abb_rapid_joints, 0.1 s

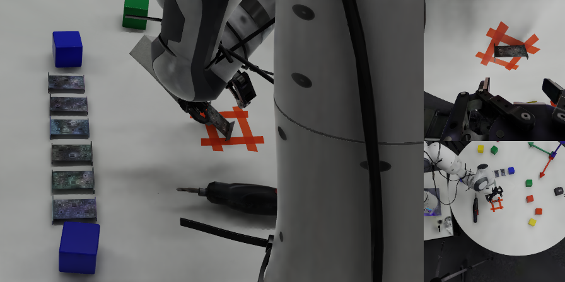R joints 34 24 -37 -132 -41 159 102, 566 -84 90, 21 -46 -86, 90 45 -2, 84. Camera -121 205 701, 65 -27 -71, -19 -96 20
MoveAbsJ [33.9,24.1,-37.3,-131.6,-41.3,159.5,101.6], vmax, fine, tool0;
g_MoveTo 84.2;

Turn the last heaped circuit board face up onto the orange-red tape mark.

MoveAbsJ [51.4,31.6,-51.2,-133.9,-59.0,162.1,125.8], vmax, fine, tool0;
